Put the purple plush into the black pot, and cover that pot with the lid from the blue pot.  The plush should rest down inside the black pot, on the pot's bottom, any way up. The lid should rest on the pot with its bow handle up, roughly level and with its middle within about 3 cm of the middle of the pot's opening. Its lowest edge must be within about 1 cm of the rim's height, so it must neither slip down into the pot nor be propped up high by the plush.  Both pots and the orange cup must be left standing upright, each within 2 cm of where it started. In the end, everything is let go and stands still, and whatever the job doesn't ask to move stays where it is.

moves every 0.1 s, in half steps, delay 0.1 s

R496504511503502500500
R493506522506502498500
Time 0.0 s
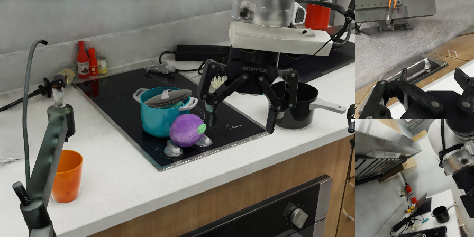C529 R524606421487597481401486493088e581497333

R483518557513506497500
R473526586518508493500
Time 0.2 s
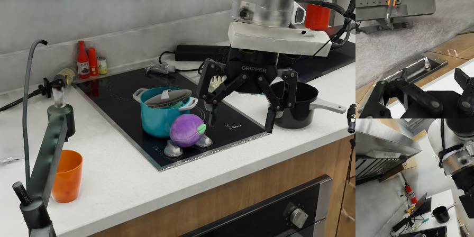C529 R522607425487598485401486494088e580497334

R463536618525512489500
R456544640528514487500
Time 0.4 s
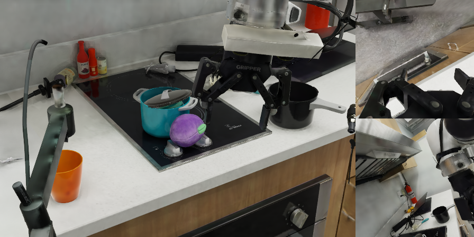C529 R520609433489599493401488495088e578497339

R452550651531516487500
R449552656531516487500
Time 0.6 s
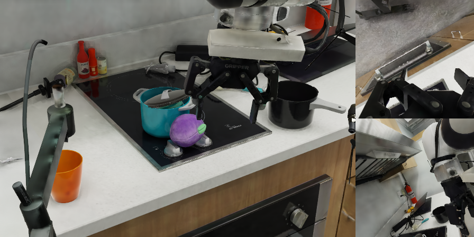C529 R518611441491600500400491497088e576498345

R450552658531516490500
R449550659531516490500
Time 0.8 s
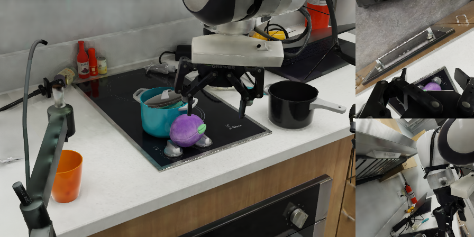C529 R513616455495599511400495501088e572500355

R453546648528514489500
R455542635525514492500
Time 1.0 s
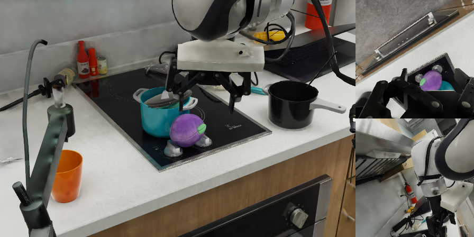C529 R510619465498598519400497504088e569503363

R461536612520512493500
R465530595519510494500
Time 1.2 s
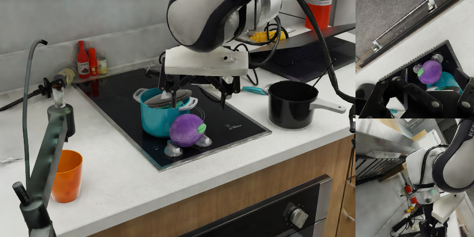C529 R508621471500597523400498506088e567505367

R476520570515508496500
R483514551510506497500
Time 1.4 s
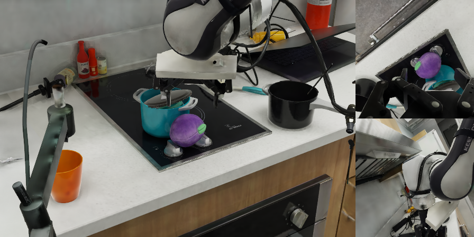C529 R506623477501596527400499508088e565508372

R492508533506504498500
R497502521
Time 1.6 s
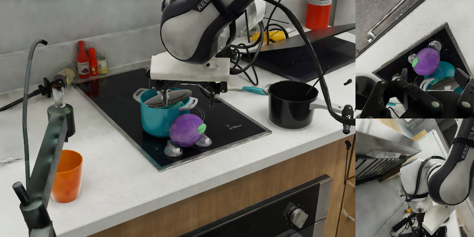C529 R505624479502596528400499509088e564509374

R500500513
R502500509
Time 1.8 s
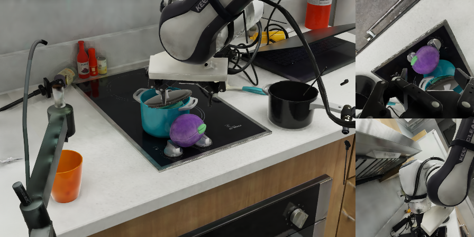C529 R505624480502596528400499509088e564509374

R502502506
R502502506
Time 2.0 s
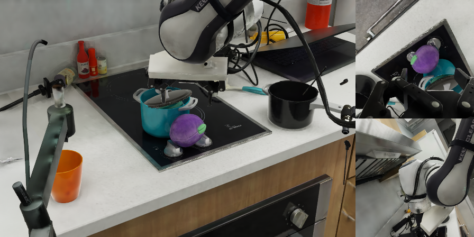C529 R505624480502596529400499510088e564509374

R502502506
R501502504
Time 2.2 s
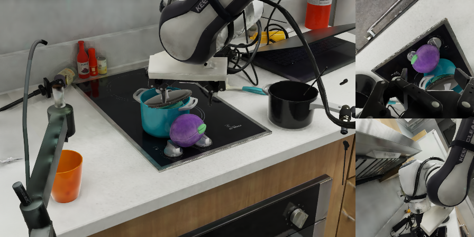C529 R505624481502596529400500510088e563509375

hold
hold
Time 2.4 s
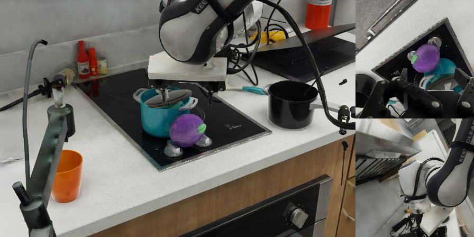C529 R505624481503596529400500510088e563509375

hold
hold
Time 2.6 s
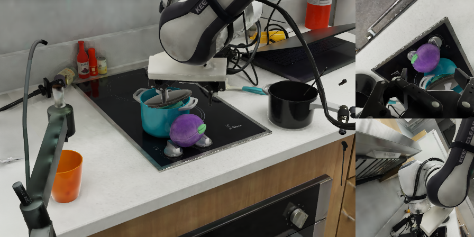C529 R505624481503596529400500510088e563510375

hold
R501510502
R501518504
R502542512
R501560520
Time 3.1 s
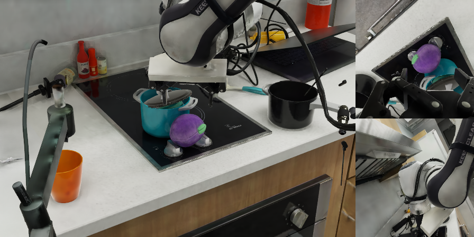C529 R505627482503596529400500510088e563511376

R498572525
R498574528
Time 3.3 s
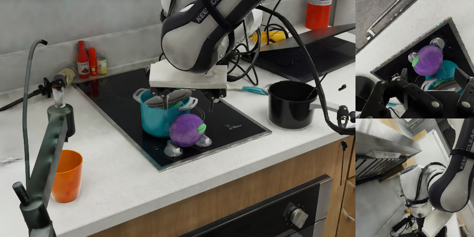C529 R506632483503596529400500510088e561513379

R496566527
R495558525
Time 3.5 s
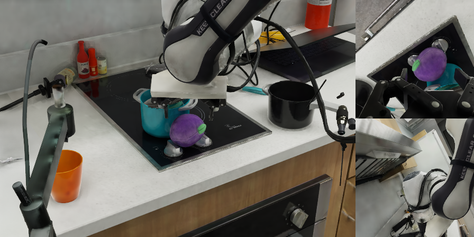C529 R506636484503596529400500510088e560515382

R494544521
R494534518
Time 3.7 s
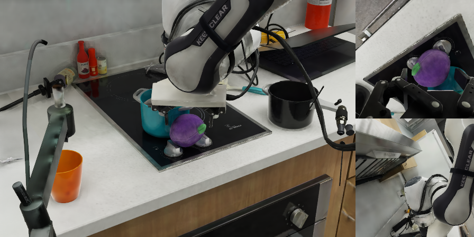C529 R506641486503596528400500510088e559517385

R495522512
R496514511
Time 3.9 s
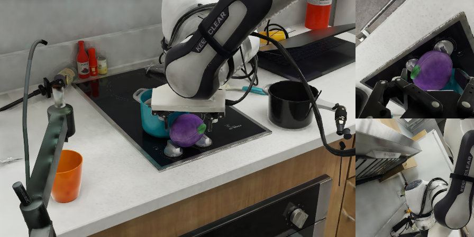C529 R506643486503596528400500510088e559518386

R498508507501500502460
R498502504501500502460
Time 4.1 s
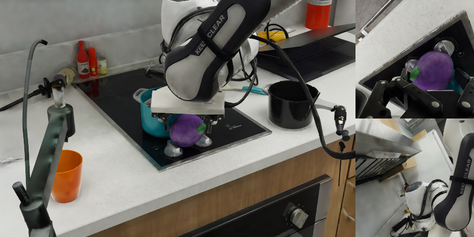C529 R506644487503596529400500510085e558519386

R498500501501500502460
R498500501501500502460
